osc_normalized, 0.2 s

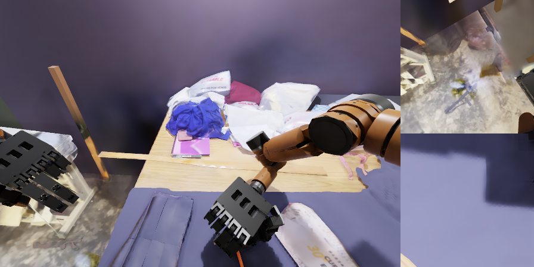R 310 -94 16, -9 12 -99, 19 -97 -14, 28, tips -95 -80 143, -88 -104 145, -65 -122 144, -37 -90 42, -19 -109 35. L 398 471 138, 2 11 -99, 22 -97 -11, 101, tips -97 62 158, -140 167 148, -116 190 146, -37 90 42, -18 109 35. Base. Camera 92 0 601, 80 -1 -60, -1 -100 0

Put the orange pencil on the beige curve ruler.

[0.001, 0.001, -0.011, 0.000, 0.000, 0.000, 0.63, 0.000, 0.000, 0.000, 0.000, 0.000, 0.000, 0.000, 0.000, 0.000, 0.000, 0.000, 0.000, 0.000, 0.000, 0.000, 0.000, 0.000, 0.000, 0.000, 0.000, 0.000, -0.33, 0.000, 0.000, 0.000, 0.000, 0.000, 0.000, 0.000, 0.000, 0.000, 0.000, 0.000, 0.000, 0.000, 0.000, 0.000, 0.000, 0.000, 0.000]
